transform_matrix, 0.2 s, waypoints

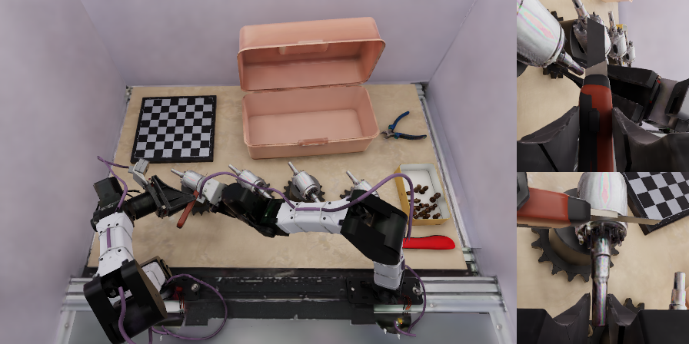R 244 149 97, 55 67 -49, 83 -43 35, 16. L 209 229 158, 57 -79 -25, -5 -34 94, 31. Camera -145 12 977, 47 3 -88, 2 -100 -3
right matrix: -0.027 0.832 0.554 0.244 0.603 -0.429 0.673 0.149 0.797 0.353 -0.490 0.097; gripper: 0.016
left matrix: 0.823 -0.051 0.565 0.209 0.519 -0.335 -0.786 0.229 0.230 0.941 -0.249 0.158; gripper: 0.031

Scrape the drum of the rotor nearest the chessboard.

right matrix: -0.027 0.831 0.555 0.244 0.603 -0.429 0.672 0.149 0.797 0.353 -0.490 0.096; gripper: 0.000
left matrix: 0.757 -0.086 0.648 0.227 0.568 -0.402 -0.718 0.255 0.322 0.911 -0.256 0.175; gripper: 0.000
